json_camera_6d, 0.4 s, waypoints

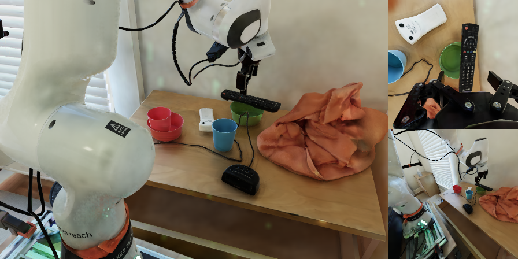R 177 -146 1005, 10 60 79, 45 -73 50, 88. Camera 630, 0 -80 -60
{"arm": {"position": [0.177, -0.146, 1.005], "rotation": [-0.885, -0.312, 0.345, 0.455, -0.734, 0.504], "gripper": 0.088}}

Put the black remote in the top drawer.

{"arm": {"position": [0.191, -0.159, 1.053], "rotation": [-0.880, -0.323, 0.348, 0.468, -0.716, 0.518], "gripper": 0.088}}
